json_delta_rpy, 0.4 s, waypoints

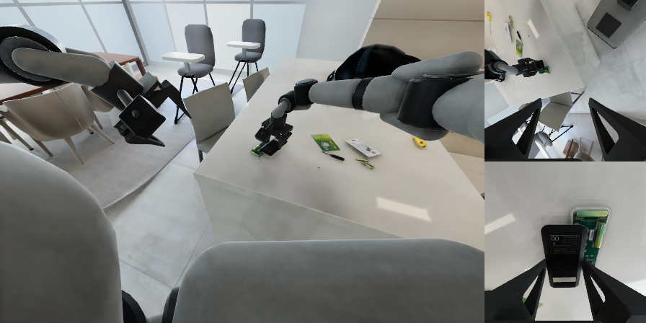R 584 -75 36, 0 1 -100, 68 73 0, 58. L 360 203 264, 27 -44 -86, -50 70 -51, 79. Base. Camera 63 61 459, 71 -1 -71, -2 -100 0

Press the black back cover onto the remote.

{"right": {"position": {"x": -0.3, "y": -2.4, "z": -0.9}, "rotation": {"roll": -0.2, "pitch": 0.0, "yaw": -0.2}, "grip": 0.56}, "left": {"position": {"x": 0.0, "y": -0.2, "z": 0.2}}, "base": {"forward": -0.1, "left": 0.0, "turn_left": 0.0}}
